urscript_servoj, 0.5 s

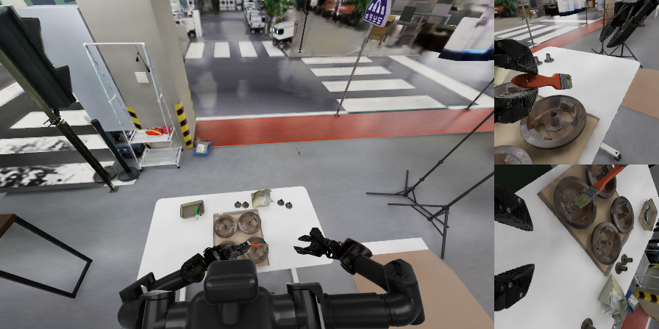R joints -20 -107 62 -115 -63 -8 22, 350 -358 153, 44 54 -72, 77 -64 -1, 50. L joints -22 47 -61 -136 -56 12 -43, 337 -76 182, 41 -72 -56, -29 48 -83, 22. Camera -67 -39 1278, 69 -4 -73, -5 -100 0
servoj([-0.3430, -1.8666, 1.0757, -2.0133, -1.1016, -0.1359, 0.3887]) # right
rq_move(120) # right
servoj([-0.3870, 0.8122, -1.0697, -2.3653, -0.9738, 0.2015, -0.7582]) # left
rq_move(196) # left

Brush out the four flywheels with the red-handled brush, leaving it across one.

servoj([-0.3488, -1.8665, 1.0724, -2.0157, -1.1033, -0.1431, 0.3882]) # right
servoj([-0.1110, 0.7182, -0.8248, -2.2100, -0.3638, 0.3350, -0.4694]) # left
rq_move(255) # left
